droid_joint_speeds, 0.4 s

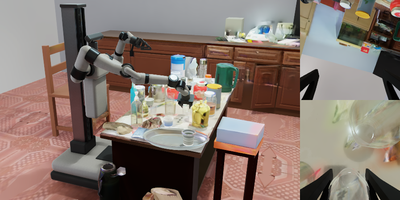R joints -59 -19 -22 -29 -33 15 -75, 589 115 59, -4 46 -89, 100 8 -1, 46. L joints 34 66 126 -141 19 -49 -78, 274 255 404, 93 1 -36, -13 94 -31, 89. Camera 1005 -1714 786, -32 88 -34, 94 34 0

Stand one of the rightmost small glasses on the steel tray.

[-0.03, 0.00, -0.03, 0.05, 0.05, -0.02, 0.02, 0.56, 0.00, 0.00, 0.00, 0.00, 0.00, 0.00, 0.00, 0.01]
